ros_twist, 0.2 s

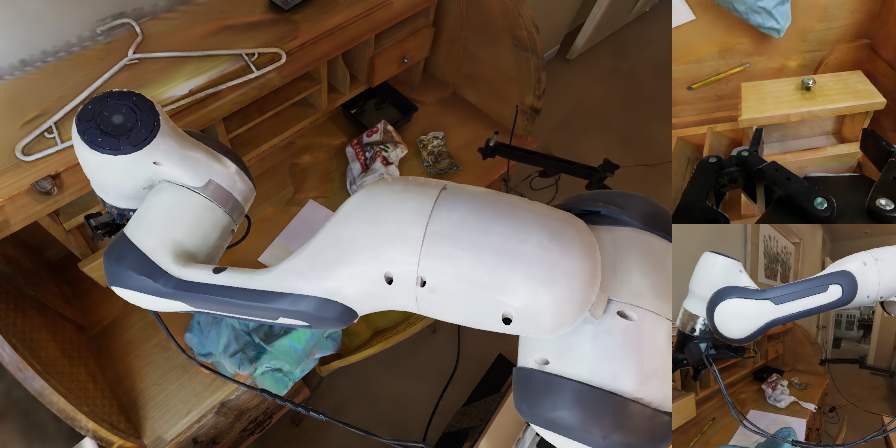R 775 318 485, 43 5 -90, 17 98 14, 84. Camera 308 364 1054, 35 -38 -86, -74 -67 0

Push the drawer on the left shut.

twist: {linear: {x: -0.011, y: -0.009, z: -0.058}, angular: {x: -0.09, y: -0.08, z: 0.00}}
gripper: {position: 0.050}
